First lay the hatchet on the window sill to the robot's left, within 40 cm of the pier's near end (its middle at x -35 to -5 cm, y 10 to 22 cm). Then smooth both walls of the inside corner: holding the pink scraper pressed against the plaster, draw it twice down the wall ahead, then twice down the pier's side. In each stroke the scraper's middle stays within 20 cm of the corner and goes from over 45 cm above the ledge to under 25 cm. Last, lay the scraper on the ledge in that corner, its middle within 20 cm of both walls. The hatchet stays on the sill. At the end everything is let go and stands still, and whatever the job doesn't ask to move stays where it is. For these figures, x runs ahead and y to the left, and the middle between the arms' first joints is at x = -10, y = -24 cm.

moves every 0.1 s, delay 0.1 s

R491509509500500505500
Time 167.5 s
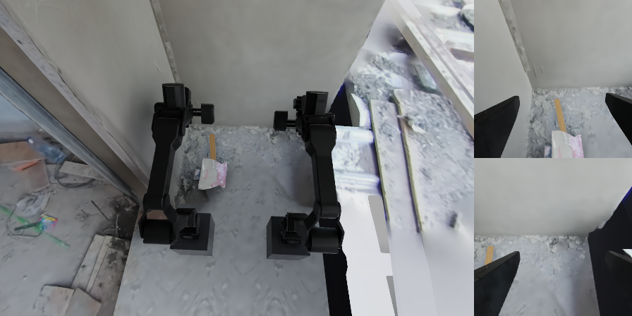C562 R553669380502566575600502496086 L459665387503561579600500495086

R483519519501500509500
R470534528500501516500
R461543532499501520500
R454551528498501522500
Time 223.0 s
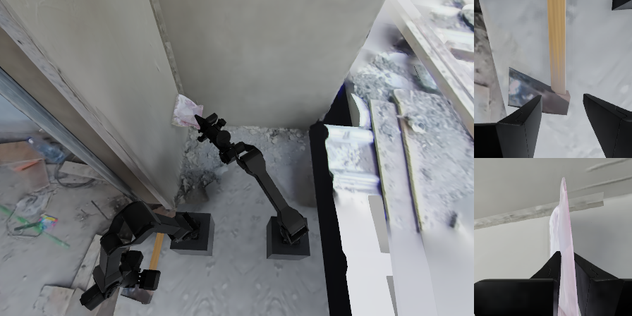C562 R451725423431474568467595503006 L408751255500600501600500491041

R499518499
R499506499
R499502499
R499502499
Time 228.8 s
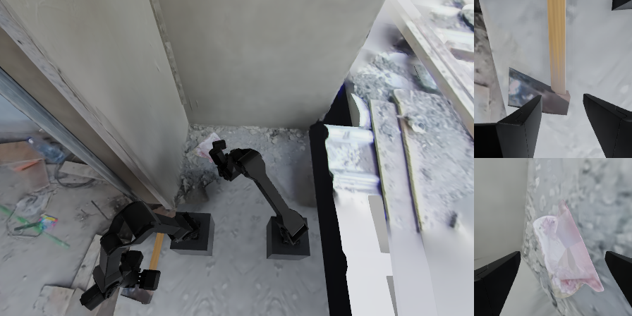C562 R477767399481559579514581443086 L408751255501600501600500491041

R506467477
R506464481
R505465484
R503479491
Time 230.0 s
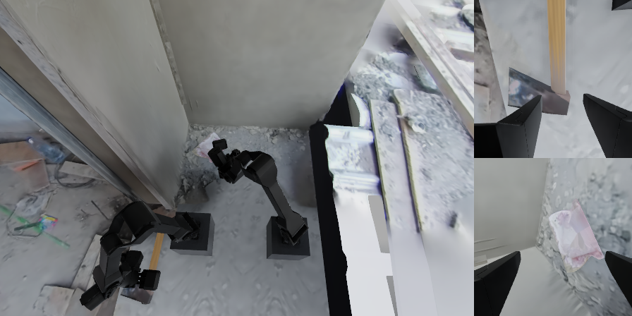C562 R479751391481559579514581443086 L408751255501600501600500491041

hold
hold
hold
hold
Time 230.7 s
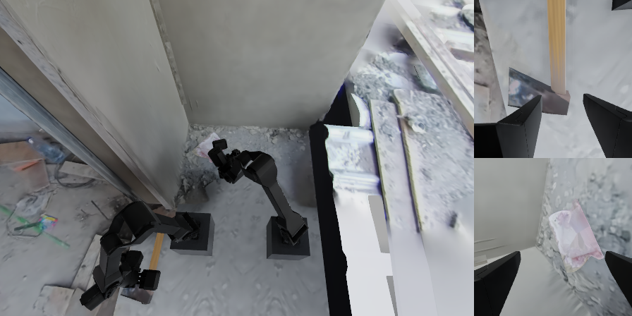C562 R479751391481559579514581443086 L408751255501600501600500491041

done
